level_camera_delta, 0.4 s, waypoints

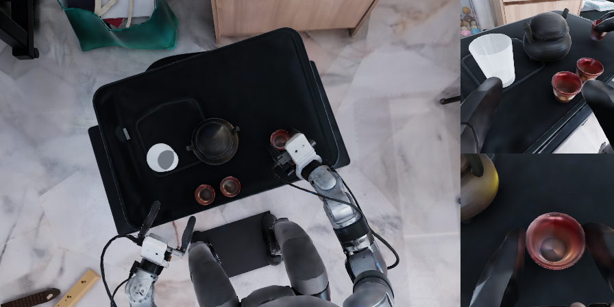R 121 988 145, -48 59 65, 78 -6 62, 48. L -124 955 -23, 36 27 89, 93 -6 -36, 69. Camera 1748, 0 99 12, 100 0 0

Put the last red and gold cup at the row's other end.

R471504457498473500490 L500500500500500500501
